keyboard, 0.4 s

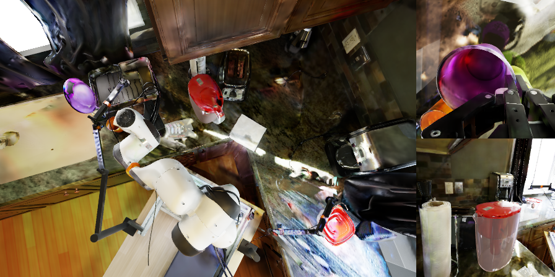R -299 1181 289, -5 99 13, 43 13 -89, 6. Camera 1354, 1 98 20, 100 -1 0

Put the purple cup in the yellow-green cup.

> a19 r15 s24 q11 x6
